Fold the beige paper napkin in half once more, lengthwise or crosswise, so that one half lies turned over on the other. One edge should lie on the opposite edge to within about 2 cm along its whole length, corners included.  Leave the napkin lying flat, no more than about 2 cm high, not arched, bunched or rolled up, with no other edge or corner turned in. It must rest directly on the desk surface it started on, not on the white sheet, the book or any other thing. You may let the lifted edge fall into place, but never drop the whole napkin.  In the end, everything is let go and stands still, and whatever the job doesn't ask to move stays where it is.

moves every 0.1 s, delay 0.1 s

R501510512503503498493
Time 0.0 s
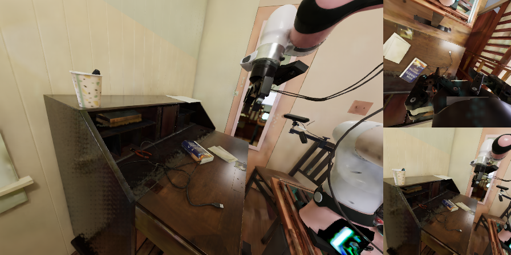C519 R555521358486596475486474405088e670445321

R502520523506507496493
R501526529508508494495
R500516518505505496500
R500514518505505497492
R502518523506507496492
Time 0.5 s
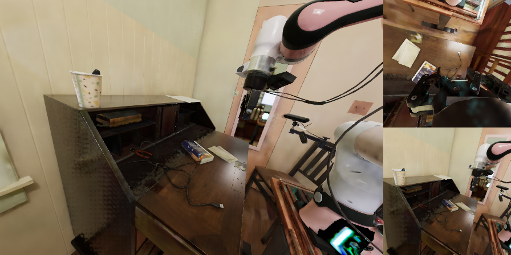C519 R555529368491599485474483405080e665443321

R502526528508508495495
R499517517505505497500
R501514517505505497493
R503518522506507495493
R502527528508508494493
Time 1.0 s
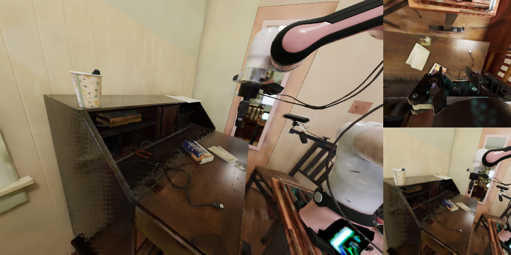C519 R557539379497600496462495408070e658441321

R499519518505505497500
R501515516505505497492
R504518521506507496492
R503528527508508494494
R499519518505505496500
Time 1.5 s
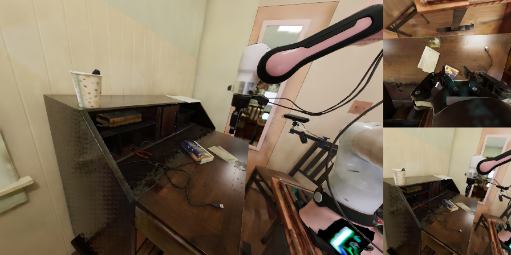C519 R558550390506600507451509413057e647439324

R500515516505505497493
R503518520506507496493
R504529525508508494495
R499520517505505497500
R500516515505505497492
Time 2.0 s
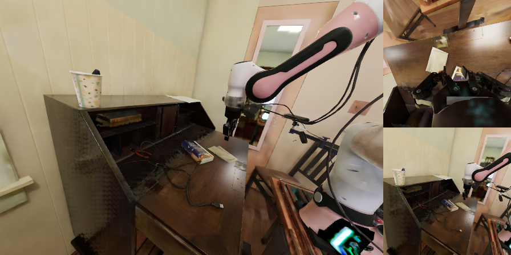C519 R559562400515598515443522421050e634438331

R504519518506507496492
R504531522508507494495
R499521516505504497500
R502517514505505497492
R504520516507507496492
